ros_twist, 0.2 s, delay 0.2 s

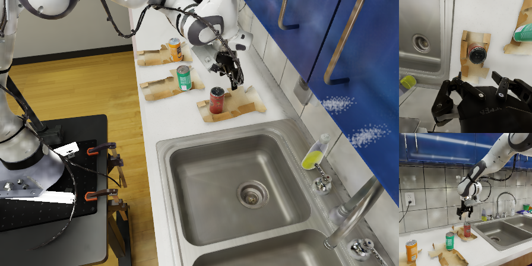R 690 171 144, 15 3 -99, -21 98 -1, 87. Camera 407 -573 789, 14 62 -77, 97 -22 0

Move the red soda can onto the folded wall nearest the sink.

twist: {linear: {x: -0.001, y: -0.001, z: 0.000}, angular: {x: 0.01, y: 0.03, z: -0.01}}
gripper: {position: 0.088}
